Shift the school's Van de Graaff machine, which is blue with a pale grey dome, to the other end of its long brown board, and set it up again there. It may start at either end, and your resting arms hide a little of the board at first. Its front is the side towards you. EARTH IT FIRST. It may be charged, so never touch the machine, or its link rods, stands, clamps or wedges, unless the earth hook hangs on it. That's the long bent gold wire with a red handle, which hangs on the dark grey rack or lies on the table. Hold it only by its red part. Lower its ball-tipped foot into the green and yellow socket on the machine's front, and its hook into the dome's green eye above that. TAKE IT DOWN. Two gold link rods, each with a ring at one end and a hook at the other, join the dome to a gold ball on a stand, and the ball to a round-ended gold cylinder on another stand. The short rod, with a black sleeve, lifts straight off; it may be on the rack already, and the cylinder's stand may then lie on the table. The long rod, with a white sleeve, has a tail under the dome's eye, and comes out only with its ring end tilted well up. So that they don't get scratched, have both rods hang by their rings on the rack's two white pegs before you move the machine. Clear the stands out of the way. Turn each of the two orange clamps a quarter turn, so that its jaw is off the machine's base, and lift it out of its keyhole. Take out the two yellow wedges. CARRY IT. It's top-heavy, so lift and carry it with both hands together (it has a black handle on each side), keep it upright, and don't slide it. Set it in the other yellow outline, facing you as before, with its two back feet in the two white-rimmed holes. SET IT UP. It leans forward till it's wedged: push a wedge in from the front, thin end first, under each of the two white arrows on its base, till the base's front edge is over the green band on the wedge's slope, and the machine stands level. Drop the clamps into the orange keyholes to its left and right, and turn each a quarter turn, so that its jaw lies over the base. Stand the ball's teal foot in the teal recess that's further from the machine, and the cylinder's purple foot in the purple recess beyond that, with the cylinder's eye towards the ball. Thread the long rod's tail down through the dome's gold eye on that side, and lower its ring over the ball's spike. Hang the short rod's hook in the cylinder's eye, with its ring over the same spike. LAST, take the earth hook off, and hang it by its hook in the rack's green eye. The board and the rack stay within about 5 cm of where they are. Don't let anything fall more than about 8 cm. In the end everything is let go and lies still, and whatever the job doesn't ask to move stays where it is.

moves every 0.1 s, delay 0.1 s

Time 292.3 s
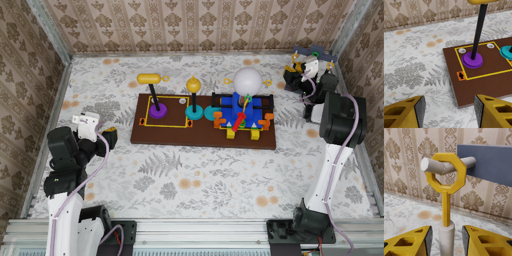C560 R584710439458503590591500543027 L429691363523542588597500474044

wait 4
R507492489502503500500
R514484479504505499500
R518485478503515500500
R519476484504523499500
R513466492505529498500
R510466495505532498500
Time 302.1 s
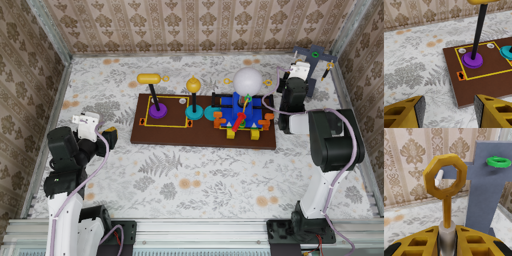C560 R584701424528514595596499472011 L429691363523542588597500474044

R486493466494494497490
R485493465493493497490
R484495461491492497490
R485499461490493497490
R484497459490492496490
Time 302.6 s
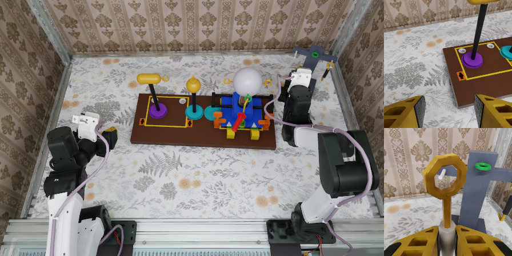C560 R581695411524517596597494477011 L429691363523542588597500474044

R483500457489491495490
R482504452487490495490
R485506463489492496490
R478497460488487494490
R471491453486483492490
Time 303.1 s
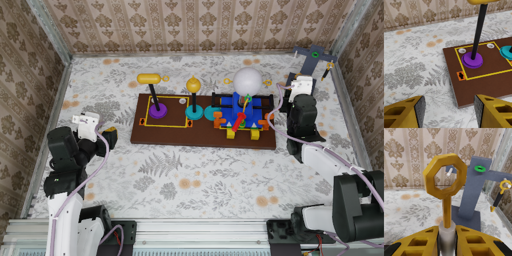C560 R576689397517521596598489485011 L429691363523542588597500474044

R461480449487477490490
R457472452489474489490
R457474463488473488490
R457476469487473487490
R457481473486473487490
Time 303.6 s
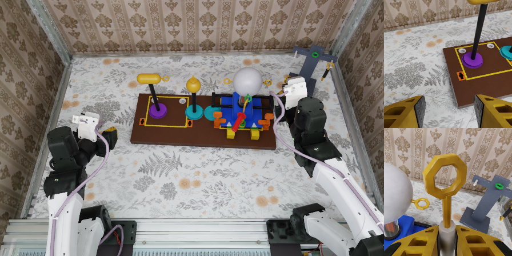C560 R562674383494527596597477512011 L429691363523542588597500474044

R457483475487473487490
R456482481488474487490
R453483487489474487490
R454489497491478489490
R458493503493481491490
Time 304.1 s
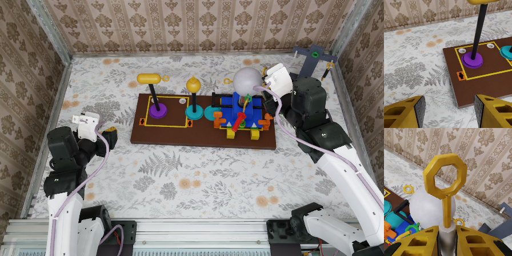C560 R545661380471537588584466542011 L429691363523542588597500474044

R461496507494484493490
R471497504495488495490
R473497508497489496490
R472499513497491497490
R467500520498491498490
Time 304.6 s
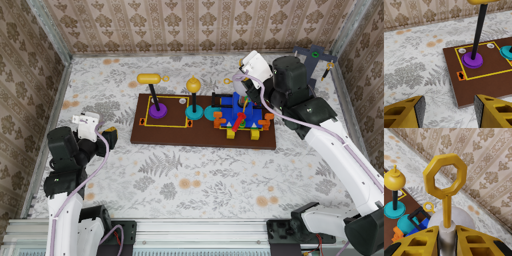C560 R532659386461544581574462556011 L429691363523542588597500474044

R474501512498492499490
R475501511498492499490
R474496514499492499490
R469494520500491499490
R469498518499492499490
